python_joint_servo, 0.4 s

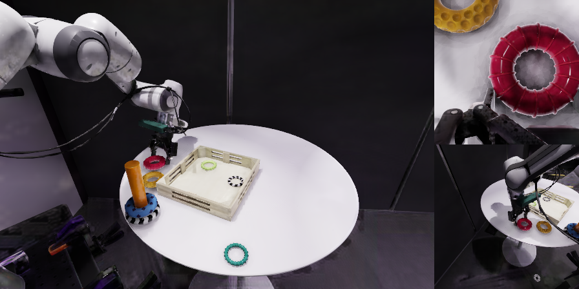R joints 17 55 10 -78 -3 111 14, 560 270 2, -38 -8 -92, -21 98 0, 88. Camera 185 -486 528, 61 63 -48, 72 -69 -1
arm.servo_j([0.290, 0.966, 0.176, -1.364, -0.057, 1.932, 0.252])
arm.gripper.move(0.088)

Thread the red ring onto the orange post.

arm.servo_j([0.286, 0.950, 0.175, -1.392, -0.052, 1.941, 0.259])
